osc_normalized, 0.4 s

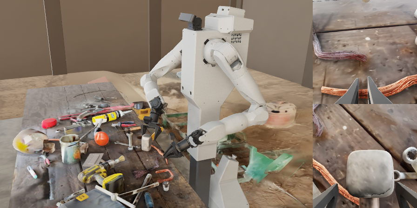R 456 164 70, 43 46 -78, 73 -68 0, 74. L 412 320 21, 87 -15 -48, -17 -99 0, 12. Camera 978 1692 871, -33 -88 -34, -94 35 0

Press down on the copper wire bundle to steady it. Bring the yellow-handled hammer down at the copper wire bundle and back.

[0.023, 0.016, -0.029, 0.002, -0.007, 0.004, 0.32, 0.003, 0.006, -0.030, 0.000, 0.000, 0.000, 0.75]
